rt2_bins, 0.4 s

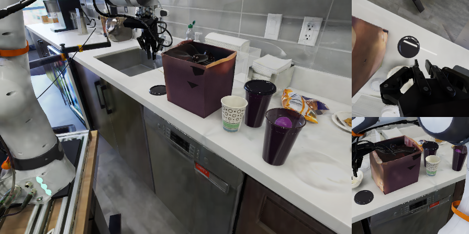R 395 454 169, -2 1 -100, -76 64 2, 25. Camera 300 -537 478, 16 82 -55, 97 -22 -4

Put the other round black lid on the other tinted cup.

0 123 133 96 127 128 119 183
